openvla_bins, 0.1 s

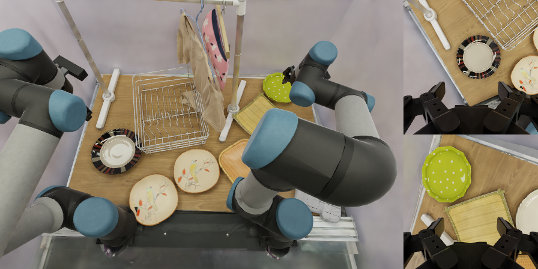R 366 -178 983, 0 23 97, 37 90 -22, 85. L -398 -74 754, -4 40 92, 86 49 -18, 85. Camera 981, -1 -47 -88

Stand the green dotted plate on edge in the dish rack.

134 126 144 134 131 139 255 128 128 128 128 128 128 255
